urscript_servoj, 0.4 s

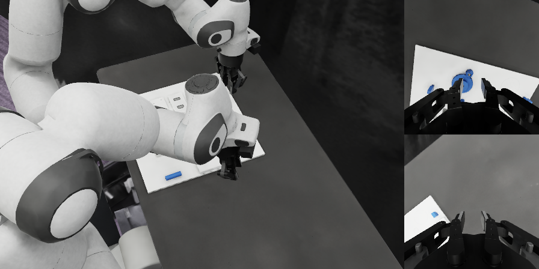R joints 12 -14 15 -155 -16 149 35, 402 -77 191, 23 -11 -97, -63 -77 -6, 32. L joints 4 19 -2 -124 -4 141 -53, 556 263 101, -3 -6 -100, 23 -97 5, 35. Camera 86 -585 1140, 24 54 -80, 91 -41 0
servoj([0.2088, -0.2414, 0.2596, -2.6971, -0.2778, 2.6041, 0.6045]) # right
rq_move(160) # right
servoj([0.0746, 0.3382, -0.0415, -2.1644, -0.0700, 2.4657, -0.9188]) # left
rq_move(150) # left

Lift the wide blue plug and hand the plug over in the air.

servoj([0.2219, 0.1713, 0.3122, -2.4476, -0.8158, 2.7706, 0.7275]) # right
rq_move(159) # right
servoj([0.1645, 0.3274, 0.0057, -2.0504, -0.3669, 2.0625, -1.2206]) # left
